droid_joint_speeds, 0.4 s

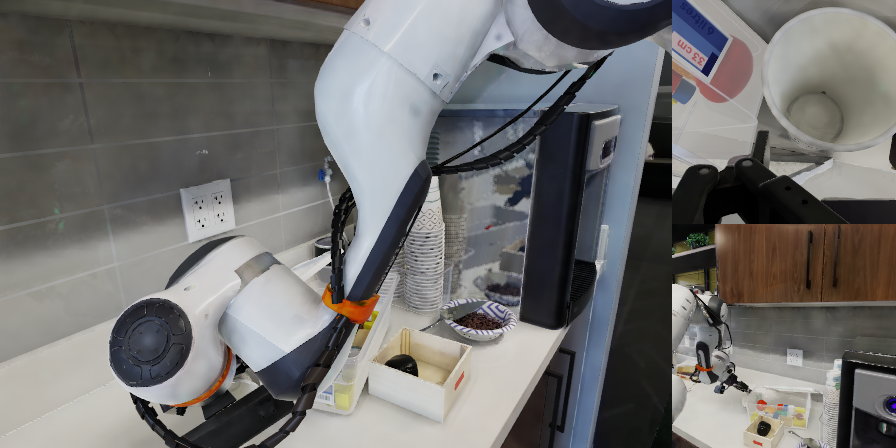R joints 28 43 8 -101 -77 126 105, 631 274 77, 57 -49 -66, 35 87 -34, 78. Camera 113 550 488, 67 -69 -29, -72 -69 -3

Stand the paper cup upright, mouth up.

[0.00, 0.02, -0.01, -0.01, -0.02, 0.01, 0.04, 0.12]
